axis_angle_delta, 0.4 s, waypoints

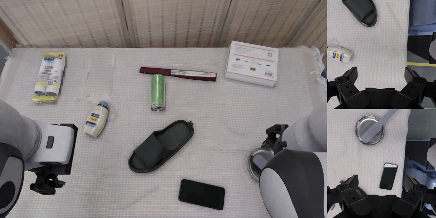R 325 -248 296, -4 2 -100, -100 0 4, 85. L 327 250 300, -1 -2 -100, -100 1 1, 85. Camera 226 -1 861, 40 1 -92, 0 -100 -1

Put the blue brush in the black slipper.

right position: 0.3 -1.3 -2.0; rotation: -0.07 -0.01 -1.00 5.3; gripper: 6.5
